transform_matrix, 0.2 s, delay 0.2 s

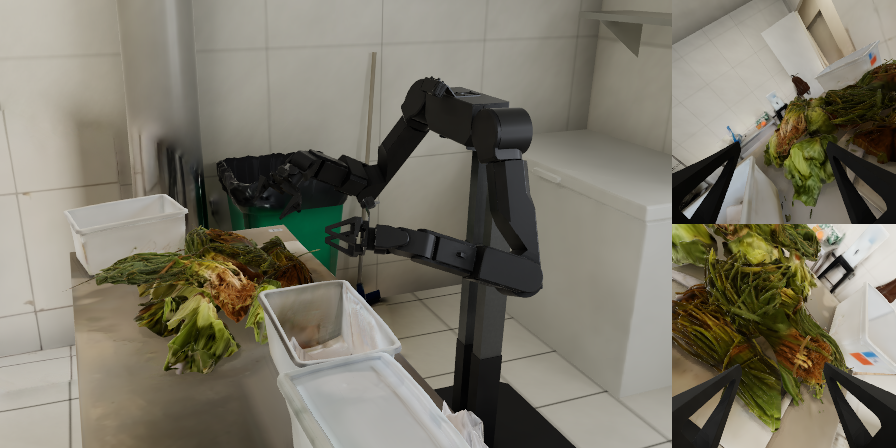R 507 -214 174, 71 28 -64, 63 -66 41, 94. L 458 183 222, 92 -37 8, -26 -77 -58, 99. Camera 987 1685 833, -32 -88 -34, -94 34 0
right matrix: 0.310 0.628 0.714 0.507 0.695 -0.662 0.280 -0.214 0.648 0.409 -0.642 0.174; gripper: 0.094
left matrix: -0.278 -0.262 0.924 0.458 -0.513 -0.773 -0.373 0.183 0.812 -0.578 0.080 0.222; gripper: 0.099

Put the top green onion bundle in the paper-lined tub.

right matrix: 0.183 0.787 0.589 0.535 0.862 -0.416 0.288 -0.215 0.472 0.455 -0.755 0.165; gripper: 0.089
left matrix: -0.500 -0.236 0.833 0.470 -0.590 -0.611 -0.528 0.171 0.633 -0.756 0.166 0.233
